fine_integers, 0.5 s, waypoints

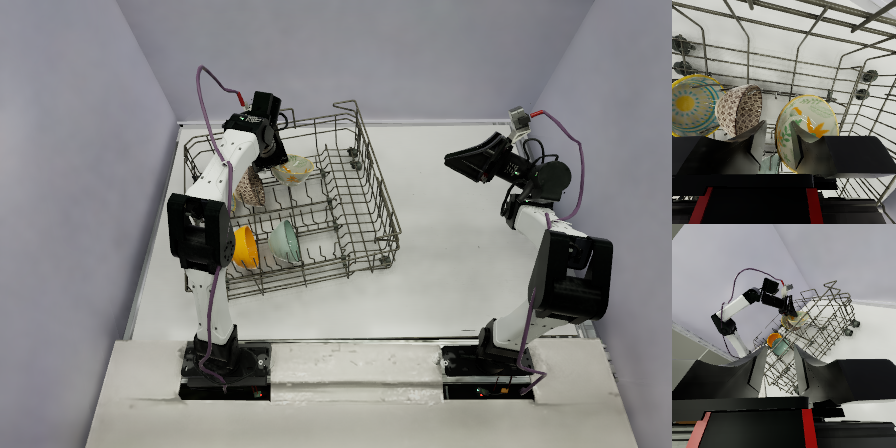R 361 -204 317, 44 88 19, 74 -24 -63, 42. L 472 217 161, 51 11 -85, 35 -93 9, 38. Camera -172 46 966, 50 0 -87, -1 -100 0
36142,-20418,31705,-14453,-3000,-11071,4184,47249,21674,16075,-29614,-5709,-8507,3764

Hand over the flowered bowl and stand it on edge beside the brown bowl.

36117,-20401,31726,-14448,-3011,-11071,4308,46860,21620,15314,-29614,-5706,-8480,2872
